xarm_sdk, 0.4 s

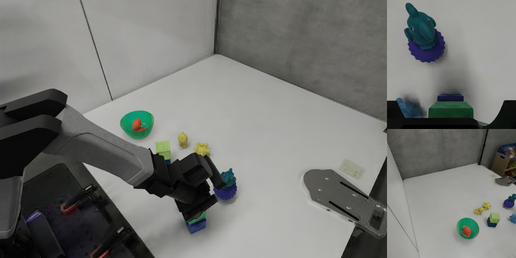R 385 -205 110, 49 -19 -85, -36 -93 -1, 44. Camera 172 -414 721, 52 51 -69, 70 -71 0
arm.set_servo_cartesian([385.4, -204.7, 109.6, -179.6, -31.5, -21.5])
arm.set_gripper_position(509)

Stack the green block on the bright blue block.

arm.set_servo_cartesian([389.5, -204.7, 91.1, -179.5, -31.1, -21.5])
arm.set_gripper_position(0)
